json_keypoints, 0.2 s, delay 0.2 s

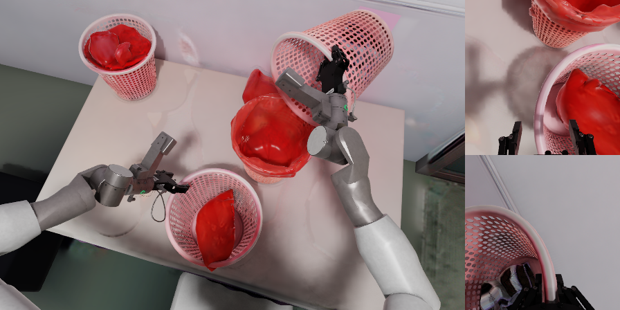R 744 -91 612, 99 12 -5, 10 -45 89, 17. L 421 250 305, 41 -36 -84, -40 -89 19, 64. Camera 153 9 1256, 38 10 -92, 25 -97 0
{"right": {"points": [625.3, -106.1, 617.9, 742.3, -82.9, 595.3, 746.1, -99.6, 628.5]}, "left": {"points": [372.4, 293.8, 405.6, 404.3, 212.7, 313.1, 437.8, 287.5, 296.9]}}

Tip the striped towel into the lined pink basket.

{"right": {"points": [613.7, -93.9, 608.1, 732.3, -74.7, 600.9, 733.1, -83.0, 619.1]}, "left": {"points": [372.5, 294.0, 405.7, 404.1, 212.3, 313.2, 438.1, 288.3, 296.7]}}
